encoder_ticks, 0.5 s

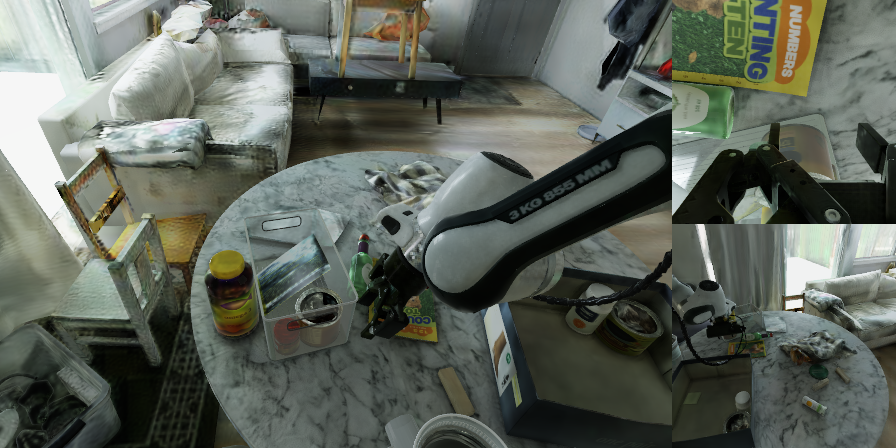R joints -11 31 24 -120 18 167 -63, 632 155 59, 24 31 -92, -79 61 0, 65. Camera 369 461 587, 60 -50 -63, -60 -80 6
1919,2403,2316,679,2255,3947,1326,65

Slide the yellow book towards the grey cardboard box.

1859,2436,2379,656,2285,4010,1272,65
